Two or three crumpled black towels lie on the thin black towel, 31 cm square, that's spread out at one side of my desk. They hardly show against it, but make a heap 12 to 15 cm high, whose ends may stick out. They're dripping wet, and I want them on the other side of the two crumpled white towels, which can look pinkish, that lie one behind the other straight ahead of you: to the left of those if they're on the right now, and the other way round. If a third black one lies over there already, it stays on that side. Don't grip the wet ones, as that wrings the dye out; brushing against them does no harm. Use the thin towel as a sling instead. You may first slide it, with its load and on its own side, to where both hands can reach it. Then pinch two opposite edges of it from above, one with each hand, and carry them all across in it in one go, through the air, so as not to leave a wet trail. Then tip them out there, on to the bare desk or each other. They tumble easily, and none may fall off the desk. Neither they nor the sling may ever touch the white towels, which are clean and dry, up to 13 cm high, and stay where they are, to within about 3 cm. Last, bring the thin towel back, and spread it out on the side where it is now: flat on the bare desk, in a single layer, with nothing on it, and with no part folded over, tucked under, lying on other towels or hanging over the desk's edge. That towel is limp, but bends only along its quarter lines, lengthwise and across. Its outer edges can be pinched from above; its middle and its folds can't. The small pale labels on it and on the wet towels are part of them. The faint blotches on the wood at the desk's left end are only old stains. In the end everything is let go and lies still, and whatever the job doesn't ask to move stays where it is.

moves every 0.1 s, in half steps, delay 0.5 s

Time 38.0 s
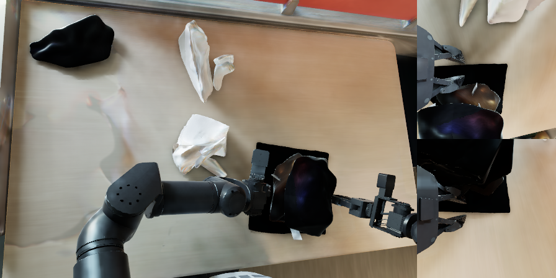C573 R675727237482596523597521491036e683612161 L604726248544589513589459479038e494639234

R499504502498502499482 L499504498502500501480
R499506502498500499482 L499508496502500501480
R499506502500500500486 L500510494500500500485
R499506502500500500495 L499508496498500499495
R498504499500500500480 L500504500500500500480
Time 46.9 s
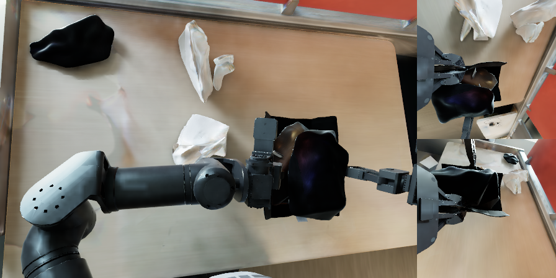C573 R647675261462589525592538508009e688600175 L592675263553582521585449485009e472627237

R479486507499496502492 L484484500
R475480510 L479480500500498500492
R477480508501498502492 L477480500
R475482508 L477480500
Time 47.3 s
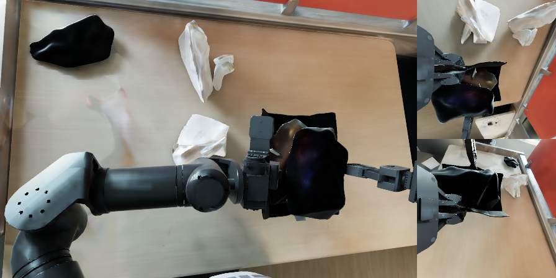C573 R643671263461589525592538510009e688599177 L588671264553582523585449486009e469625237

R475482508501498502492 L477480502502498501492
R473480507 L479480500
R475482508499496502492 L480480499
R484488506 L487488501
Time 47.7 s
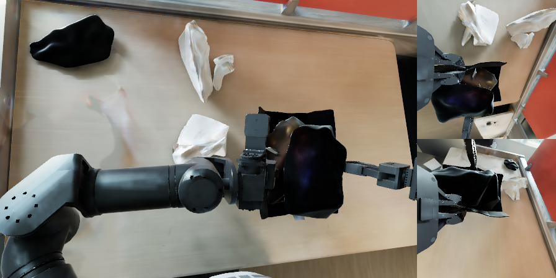C573 R640668264460588524592538511009e688598179 L585668265553582523585449487009e466624236

R484492506 L485490502
R478492504 L480490499500500500492
R469490506501498502492 L473488501
R470488504 L473488501499498502492
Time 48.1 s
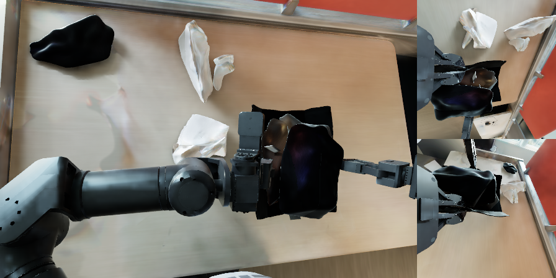C573 R635664265458587524591540512009e688597181 L580664265552582524585449488009e462622235

R470488504 L473488501
R471490507499496502492 L475486501
R469490506 L473488501
R471490507 L474488503
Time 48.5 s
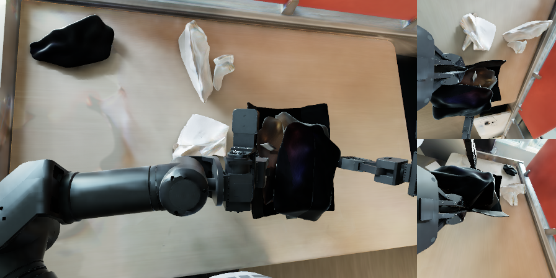C573 R631662266457587524590540513009e688595184 L576662266552582525585449488009e459620233

R483494502 L484492500
R481496501 L484494500502500501492
R474496503499498502492 L478496498
R466496503 L473496501
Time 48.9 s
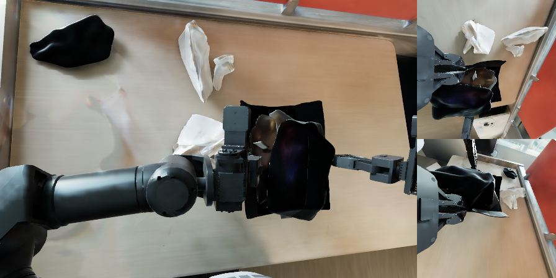C573 R625660267456587524590541515009e688594186 L570660266551582525586450489009e455618231

R468498504499498504492 L470496502499500502492
R468498502 L473494501
R468498502 L473494501
R466498501499498502492 L471494500
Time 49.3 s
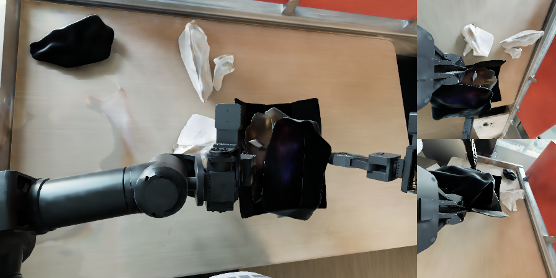C573 R622659268456587524590542515009e688594188 L567659267551582525586450489009e452617229

R468500502 L470496502499498502492
R479500500 L483496502
R480502499 L484498500
R473502499499500502492 L477498500
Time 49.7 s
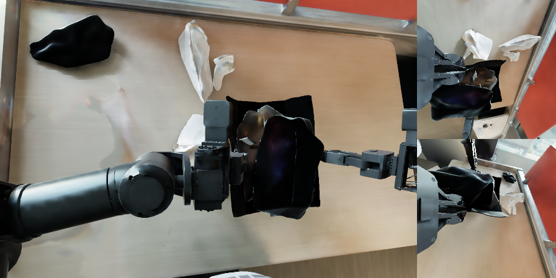C573 R615658270454586523589543516009e687592191 L560658268550583526587451490009e447615226

R467502499 L471500500
R469502500499498504492 L470500502
R469502500 L470500502e481482484
R468502502 L470500502499500502492e483482485
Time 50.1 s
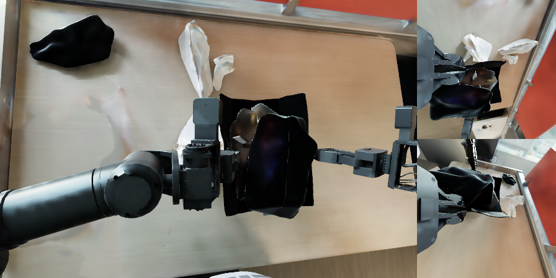C573 R611657270453585523588544516009e687591194 L555658269549583526587452491009e444613223

R466502501 L468502502
R467502499499500502492 L470502502
R480502499 L481502501
R482504499 L481500501499500502492
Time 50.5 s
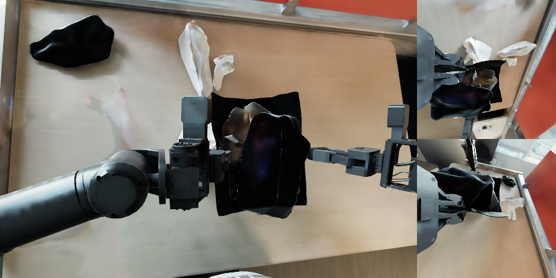C573 R605657271452584523587546517009e686591196 L550657269549583526587452490009e440611220

R475502501498498501492 L477500502
R467502499 L470500504
R468502502499500502492 L470500504
R469504500 L470500504499500502492
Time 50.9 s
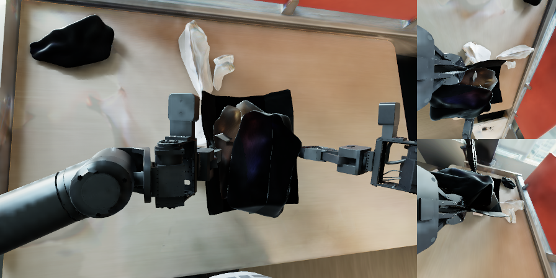C573 R599657272451584523587546517009e685590199 L544657270548584526588453490009e437608217

R469504500499498504492 L470500504
R469502500 L472498505
R469502500 L470498504
R480502499 L481500501
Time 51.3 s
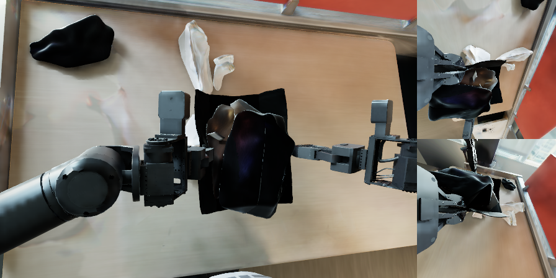C573 R594657272450583523587547517009e684589203 L539658270548584526588453490009e435607214

R480502499 L481500501499498502492
R475502501498500501492 L477500502
R469502500 L470500502
R469504500499500502492 L470500504
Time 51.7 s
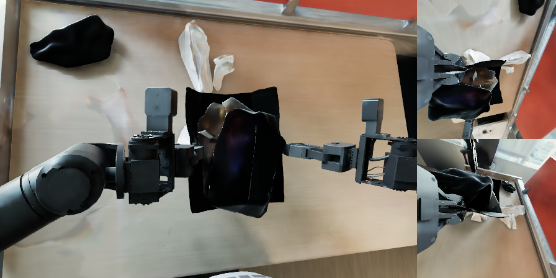C573 R589657273448583523586549517009e683588206 L534658271547585526588454490009e433605211

R469504500e493506519 L470500504499500502492
R469504500499498502492 L470500504
R466500501 L472498505
R466500501499498504492 L470500504
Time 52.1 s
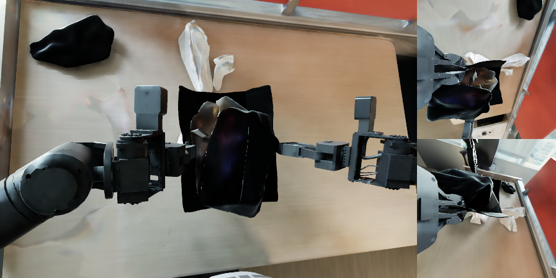C573 R584657274448582523585549517009e682587209 L529658272546585526589455490009e431604208

R480500499 L481500503
R480500499 L481500503499500502492
R472500503 L476500504
R468500502499500502492 L469498506
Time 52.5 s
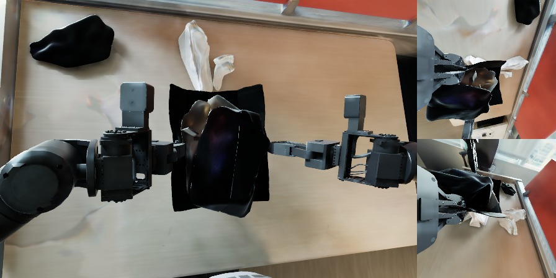C573 R578657274447582522585550517009e680587213 L523658272545585526589456490009e430603206

R469500500 L470500504499498502492
R468500502499500502492 L470500504
R466500501 L470500504
R468500502499498504492 L469498506
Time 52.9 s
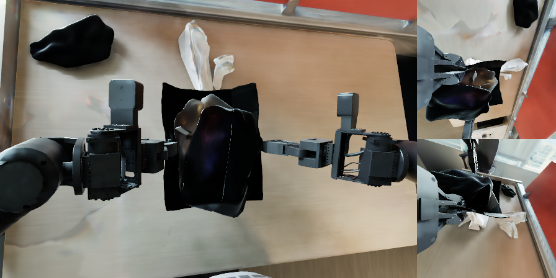C573 R573657275446581522584551518009e678587217 L518658273545586526589456490009e429602203

R469500500 L470500504501500502492
R481502501 L481500503
R479500500 L481498503
R474500503 L476498504
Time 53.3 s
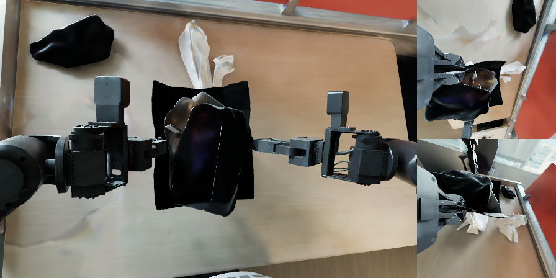C573 R567657276445581522584552517009e675586221 L512658274544586526590457491009e428601201

R468500504499500502492 L469500506
R470502504 L469500506
R470502502499500502492 L470500504499500502492
R470500504499498504492 L470498504
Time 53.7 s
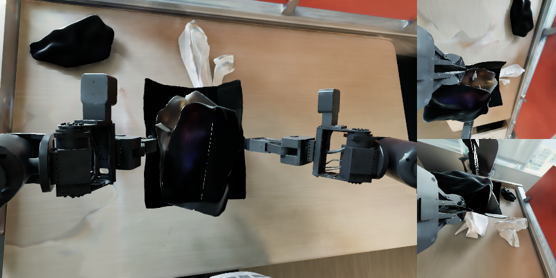C573 R563657276444580522583553518009e673586224 L508658274543587526590458491009e427600199

R468500504 L470498504
R470500504 L469500506499498502492
R479500500 L480500505
R481500503501500502492 L481500503
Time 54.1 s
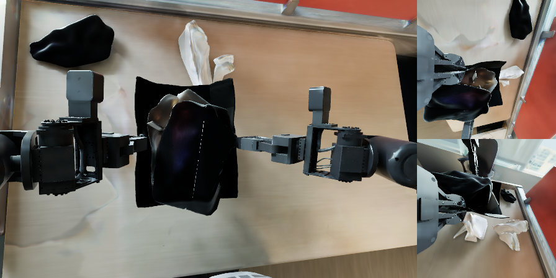C573 R557657276443579522582554518009e670586228 L502658275543587526590458491009e426599198

R474502503 L474500503
R468502502 L470500504
R468500502 L470500504499500502492
R470500504499500502492 L470500504
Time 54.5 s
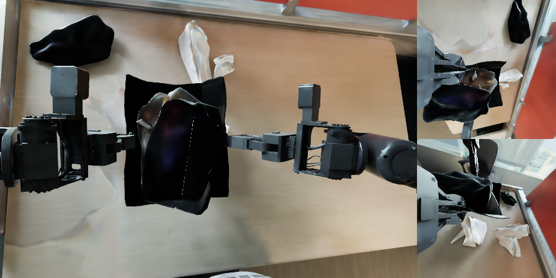C573 R551657277442579521581555518009e666586232 L496658276541587526591460491009e426598197

R470500504 L471500507
R470502504 L472500505
R468500504499500504492 L470500504501498502492
R481500503 L481498503
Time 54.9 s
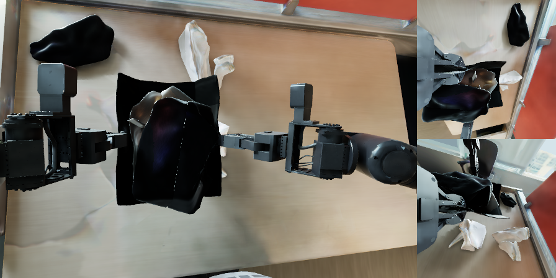C573 R546657277441578521581556519009e663586235 L491658277541588526591460491009e426598196

R481504503 L482500503
R474506503 L476504504
R468506504501498502492 L470506504
R470506504 L470506504
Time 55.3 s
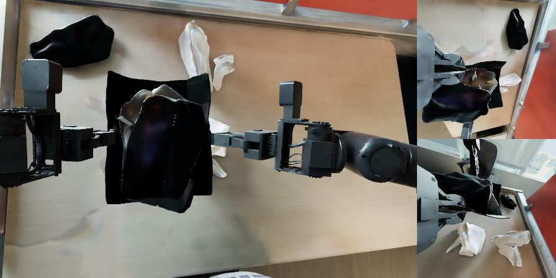C573 R541657278440577521580557519009e660586238 L486658277540588526591461491009e426598196

R470506504 L472506505501500502492
R470506504501500502492 L472506505
R470506504e480516513 L472506503
R470506502 L470506502
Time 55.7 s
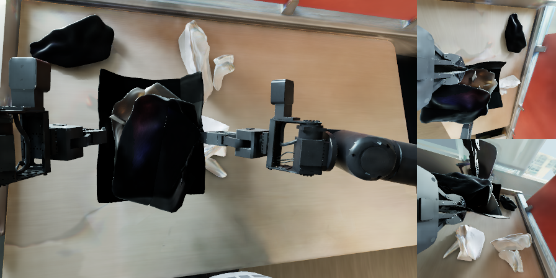C573 R536658279439576521579558519009e656587241 L481659278539588527592462491009e426597195

R479502500 L481504501
R481506503501500502492 L483508502502500501492
R478512504 L479512502
R472514503501500502492 L472514503
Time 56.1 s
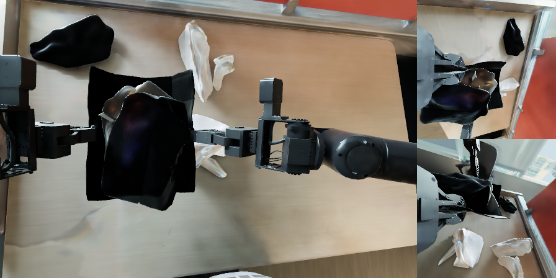C573 R531658280438576522579559520009e652588244 L476659279538588528592463491009e425597194

R472514503 L474512503502500501492
R472516503501500502492 L476514504
R472516503 L475514501
R472516503502500501492 L475514501502500501492
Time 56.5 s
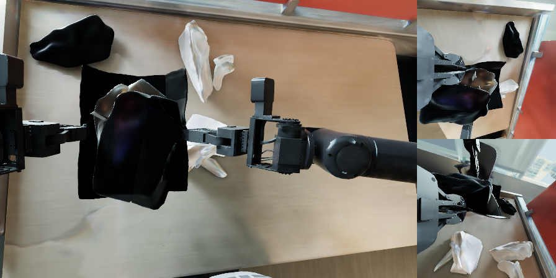C573 R526660280437575522578559520009e648590246 L470661280538588528592463490009e425597194

R472514505 L474512503
R483510502 L485508500
R485514502501500502492 L487510501500500500492
R481518503 L483516502502500501492
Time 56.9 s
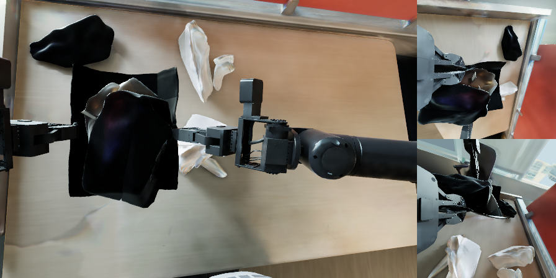C573 R520662281436573523577560521009e644592248 L465663281537588530593464490009e425597193

R477524502502500501492 L477520502
R476520504504500501492 L477520502502500501492
R477520502 L479520502504500501492
R477522502501500502492 L479522500
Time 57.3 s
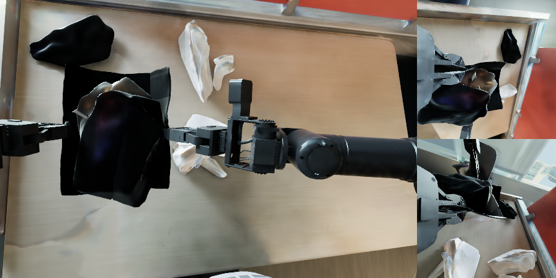C573 R515664282436573524577560522009e640594250 L461665282537588531593465489009e425597192

R475522501503500503492 L480522499
R477524502 L479522500502500501492
R485514500 L487516501
R485516502502500501492 L488516497
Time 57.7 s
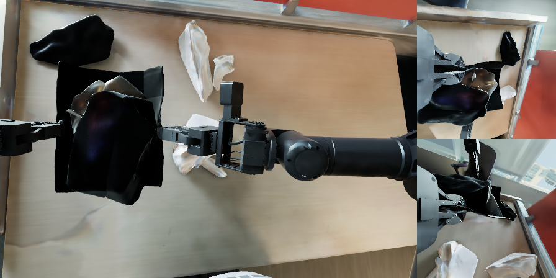C573 R511667283435571526576561523009e636596251 L456668283536587533593465488009e425597191

R482520503 L487518501502502501492
R479524500504498501492 L481524501
R479524502 L479526500502500501492
R479524502504500501492 L479526500
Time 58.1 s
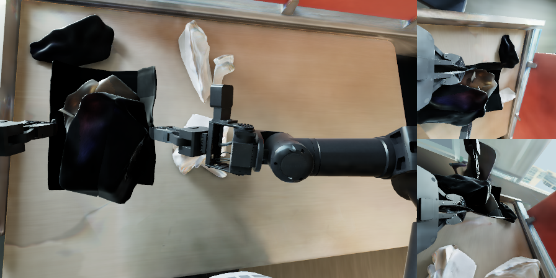C573 R507670283434570527575561524009e632599252 L451672284536587535593466488009e424597190

R479524502 L480526499502500501492
R477524500504500501492 L479526500504500501492
R478524504 L479526500
R485518500 L487518496
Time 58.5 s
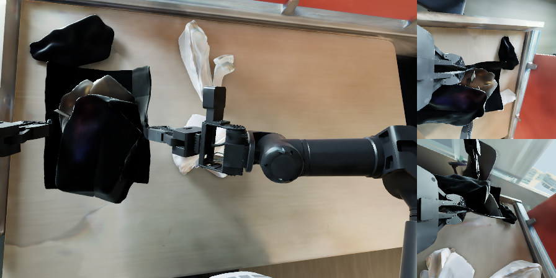C573 R504673284434569529575561526009e629601253 L449674285535586536594467487009e424597189

R487516503504500501492e488524497 L488516499504500499492
R482518505510500501492e487530496 L486520504508500500492
R479524502508500500492 L480526499508500502492
R477522502508500502492 L482526499508500500492
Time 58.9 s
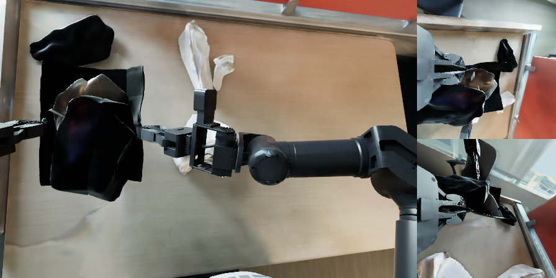C573 R499677285433568531574561527009e624604253 L444678286535585539594468486009e424598188

R478524504510500503492 L481526501508500500492
R479526502510500501492 L480528499506500500492
R485520500506500500492 L484522498504500499492
R490512506517500498492e490530491 L487514503516500500492
